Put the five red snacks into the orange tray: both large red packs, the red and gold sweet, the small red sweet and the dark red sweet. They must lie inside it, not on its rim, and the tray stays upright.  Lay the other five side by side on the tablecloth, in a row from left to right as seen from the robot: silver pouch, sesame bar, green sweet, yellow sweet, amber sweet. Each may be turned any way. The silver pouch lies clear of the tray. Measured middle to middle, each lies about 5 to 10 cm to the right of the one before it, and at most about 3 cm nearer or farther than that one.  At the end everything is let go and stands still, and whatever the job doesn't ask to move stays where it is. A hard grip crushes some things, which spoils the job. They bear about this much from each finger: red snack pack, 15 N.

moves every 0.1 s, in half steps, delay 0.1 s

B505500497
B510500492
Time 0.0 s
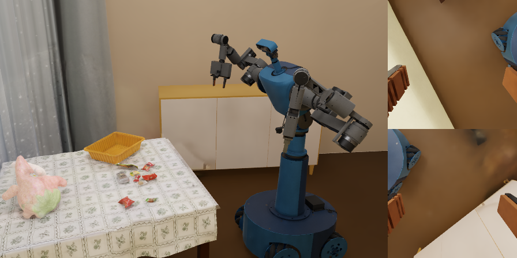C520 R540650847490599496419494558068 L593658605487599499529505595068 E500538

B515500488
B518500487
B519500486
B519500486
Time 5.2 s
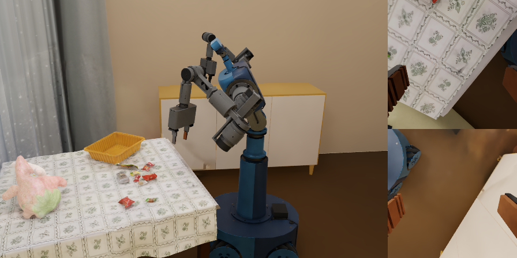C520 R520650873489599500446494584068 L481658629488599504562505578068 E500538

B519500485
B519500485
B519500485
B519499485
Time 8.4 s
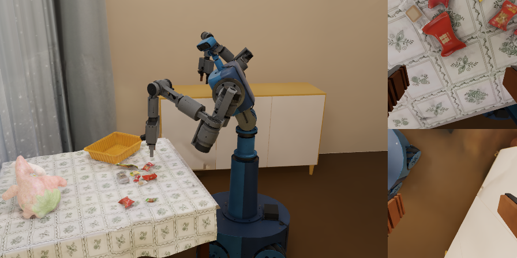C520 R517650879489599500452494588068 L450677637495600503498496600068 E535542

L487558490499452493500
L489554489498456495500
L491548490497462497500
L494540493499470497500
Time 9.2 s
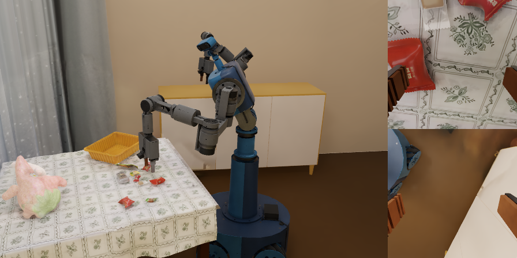C520 R517650879489599500452494588068 L447694633500600500451500587068 E535542

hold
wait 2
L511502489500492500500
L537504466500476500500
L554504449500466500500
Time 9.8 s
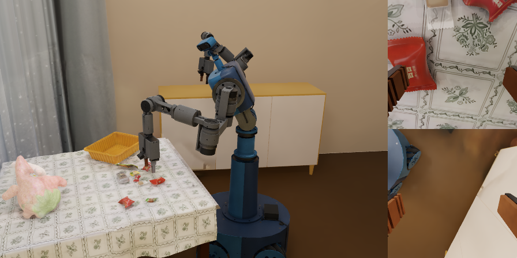C520 R517650879489599501453494588068 L448694632500600501447500585068 E535542

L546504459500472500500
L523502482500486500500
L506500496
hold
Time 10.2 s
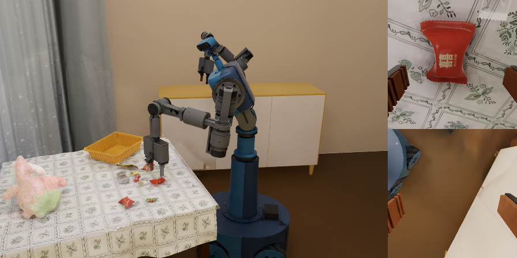C520 R517650879489599501453494588068 L456695625500600501434500575068 E535543

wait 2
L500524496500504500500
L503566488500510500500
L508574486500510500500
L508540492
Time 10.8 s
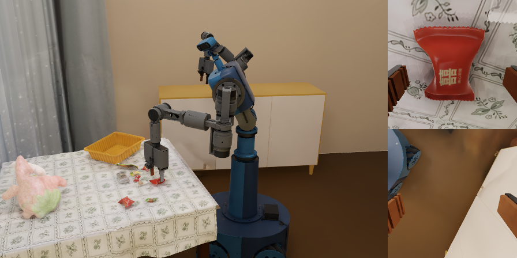C520 R517650879489599500453494588068 L456703624500600500437500578068 E535542

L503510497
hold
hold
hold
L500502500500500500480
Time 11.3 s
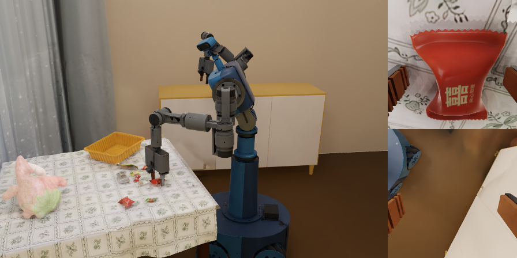C520 R517650879489599500453494588068 L457706623500600500438500579068 E535542

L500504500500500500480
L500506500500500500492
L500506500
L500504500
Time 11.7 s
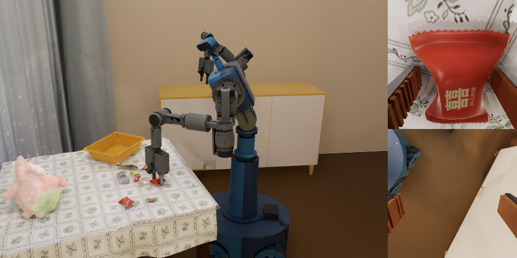C520 R517650879489599500453494588068 L457707623500600500438500579049 E535542

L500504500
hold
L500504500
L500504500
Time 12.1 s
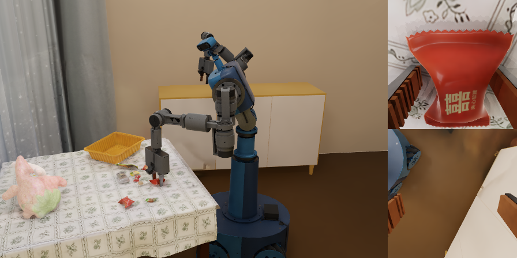C520 R517650879489599500453494588068 L457708623500600500438500579049 E535542

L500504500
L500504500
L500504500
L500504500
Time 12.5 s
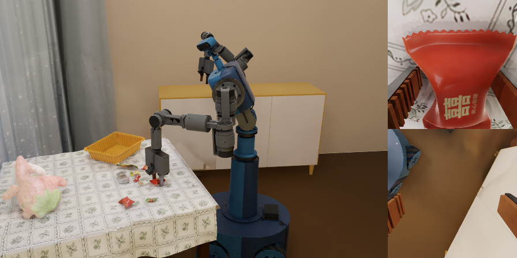C520 R517650879489599500453494588068 L457708623500600500438500579049 E535542

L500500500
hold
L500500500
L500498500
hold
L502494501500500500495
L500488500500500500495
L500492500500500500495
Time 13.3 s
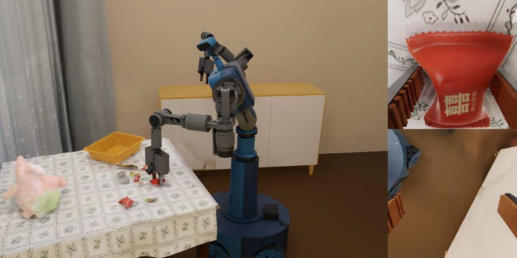C520 R517650879489599501453494588068 L457707623500600500438500579045 E535542

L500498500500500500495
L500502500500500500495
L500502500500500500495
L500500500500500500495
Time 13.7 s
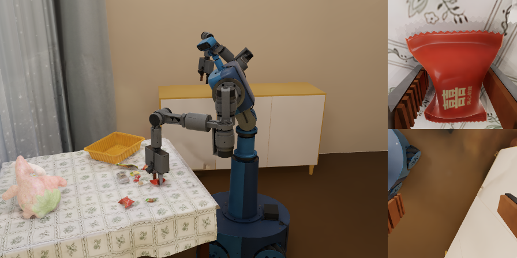C520 R517650879489599501453494588068 L457706623500600500438500579038 E535542

L500500500500500500495
L500502500500500500495
L500502500500500500495
L500502500500500500495
